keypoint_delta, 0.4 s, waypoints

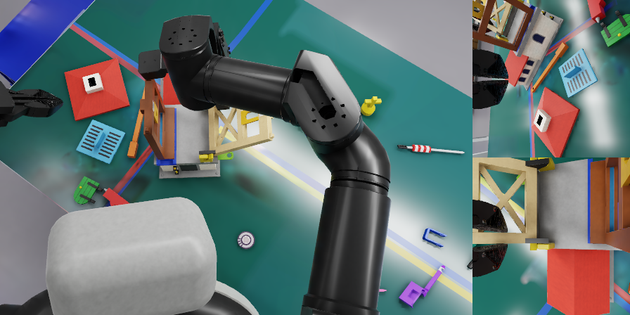R -24 958 428, 18 98 1, -4 0 100, 16. L -388 921 404, 61 73 32, -58 14 80, 0. Camera 1114, 0 96 29, 100 0 0

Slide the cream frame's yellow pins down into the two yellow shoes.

R496504500498501516500501484 L500500500500500500500500500
